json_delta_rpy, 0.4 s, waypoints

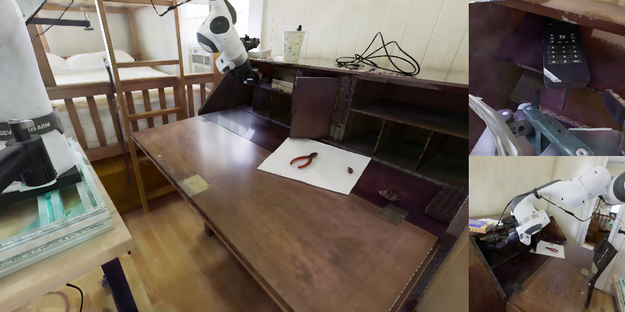R 817 121 158, 71 26 -65, 33 -94 -2, 75. Camera 41 -679 354, 57 67 -47, 76 -65 0

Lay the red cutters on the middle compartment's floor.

{"arm": {"position": {"x": -131.1, "y": -123.8, "z": 5.2}, "rotation": {"roll": -0.9, "pitch": -0.8, "yaw": -4.5}}}
